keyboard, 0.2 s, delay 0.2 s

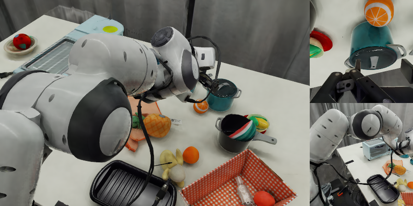R 196 659 746, 52 79 33, -54 0 84, 66. Camera 790, 0 71 70, 100 0 0

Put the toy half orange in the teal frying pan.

> a10 f4 s6 k1 q1 j1 z11
